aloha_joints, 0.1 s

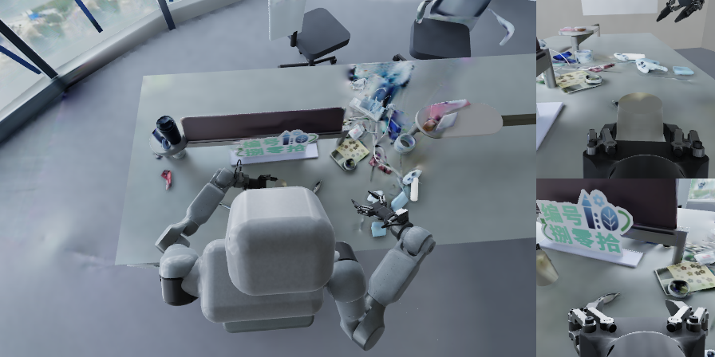R joints 84 -74 -87 116 4 -29 -79, 300 -447 216, 75 33 -58, 39 -92 -1, 89. L joints 36 -67 14 -74 -13 -1 60, 411 -103 98, -6 -94 -35, -100 6 0, 64. Camera -27 -22 1292, 38 -2 -93, -7 -100 -1
[0.626, -1.163, 0.252, -1.298, -0.219, -0.021, 1.039, 0.71, 1.467, -1.286, -1.515, 2.018, 0.068, -0.513, -1.382, 1.00]

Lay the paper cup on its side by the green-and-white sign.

[0.591, -1.151, 0.270, -1.320, -0.176, -0.007, 1.061, 0.56, 1.467, -1.286, -1.515, 2.018, 0.068, -0.513, -1.382, 1.00]
